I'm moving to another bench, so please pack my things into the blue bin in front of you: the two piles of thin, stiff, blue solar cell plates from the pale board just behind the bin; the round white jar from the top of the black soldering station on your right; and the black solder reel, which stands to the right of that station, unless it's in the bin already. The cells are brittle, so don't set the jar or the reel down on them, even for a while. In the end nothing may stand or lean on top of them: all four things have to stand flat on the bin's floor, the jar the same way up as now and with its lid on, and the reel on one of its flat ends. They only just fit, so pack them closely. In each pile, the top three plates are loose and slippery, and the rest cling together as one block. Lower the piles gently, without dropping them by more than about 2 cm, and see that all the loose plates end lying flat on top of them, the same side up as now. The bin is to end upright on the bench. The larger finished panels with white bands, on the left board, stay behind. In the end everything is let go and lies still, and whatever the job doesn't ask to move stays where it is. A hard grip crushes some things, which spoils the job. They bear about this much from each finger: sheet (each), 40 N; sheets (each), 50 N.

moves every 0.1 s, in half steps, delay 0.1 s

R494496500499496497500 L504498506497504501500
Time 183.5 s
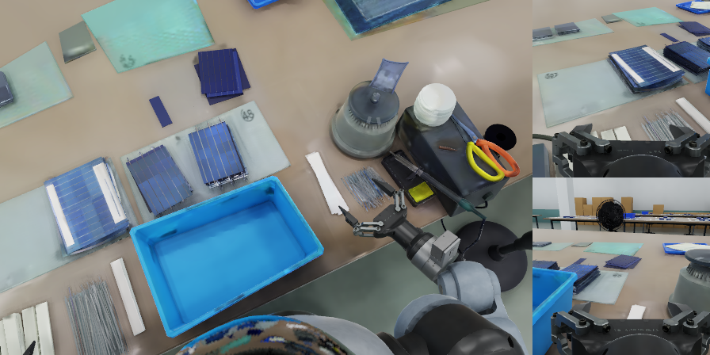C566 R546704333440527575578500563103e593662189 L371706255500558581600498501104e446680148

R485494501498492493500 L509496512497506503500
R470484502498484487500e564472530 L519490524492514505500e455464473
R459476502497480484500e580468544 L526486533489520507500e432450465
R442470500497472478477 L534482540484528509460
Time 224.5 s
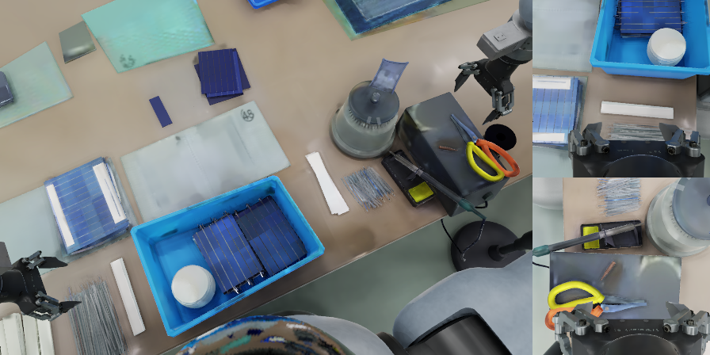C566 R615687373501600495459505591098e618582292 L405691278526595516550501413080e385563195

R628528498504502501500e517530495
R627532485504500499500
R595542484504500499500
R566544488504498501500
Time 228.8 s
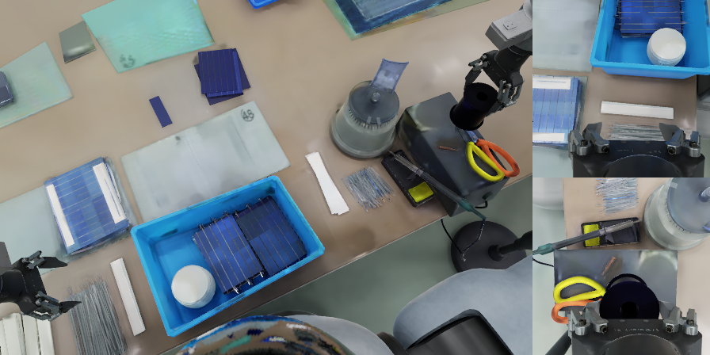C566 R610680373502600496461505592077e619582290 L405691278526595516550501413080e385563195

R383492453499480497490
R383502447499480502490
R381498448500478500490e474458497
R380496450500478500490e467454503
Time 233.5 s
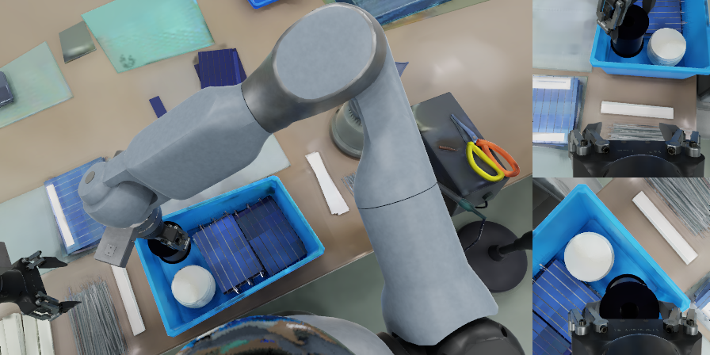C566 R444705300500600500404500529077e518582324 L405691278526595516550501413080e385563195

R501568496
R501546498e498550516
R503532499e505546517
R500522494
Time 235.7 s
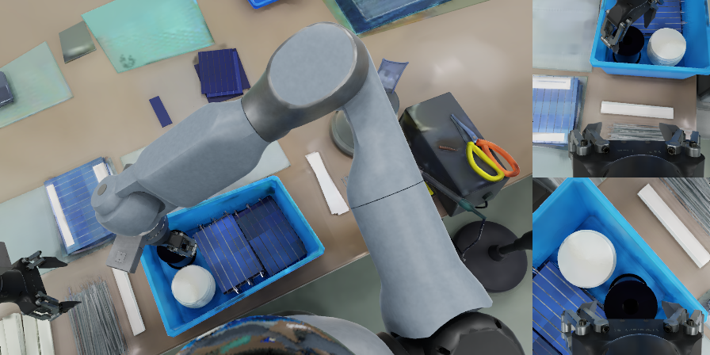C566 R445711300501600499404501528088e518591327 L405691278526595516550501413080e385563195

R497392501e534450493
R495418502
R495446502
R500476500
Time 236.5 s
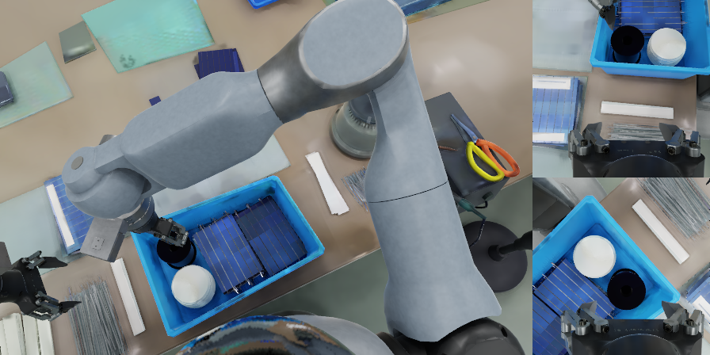C566 R444692300501600500404501528088e523581325 L405691278526595516550501413080e385563195

hold
hold
hold
hold
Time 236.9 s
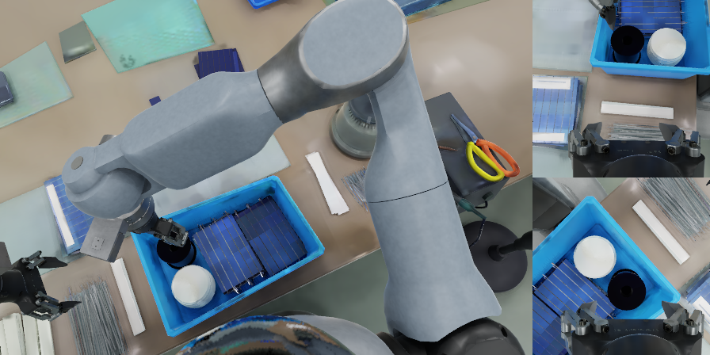C566 R444691300501600500404501528088e523581325 L405691278526595516550501413080e385563195

hold
hold
hold
hold
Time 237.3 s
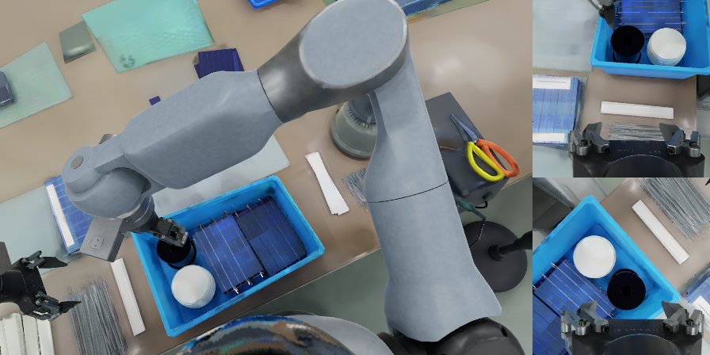C566 R444691300501600500404501528088e523581325 L405691278526595516550501413080e385563195

hold
hold
hold
hold
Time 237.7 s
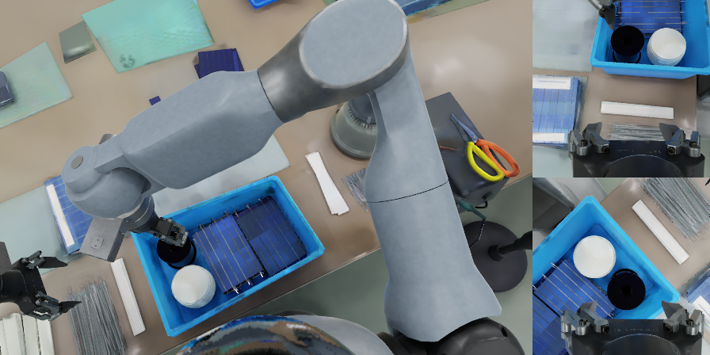C566 R444691300501600500404501528088e524581325 L405691278526595516550501413080e385563195

done
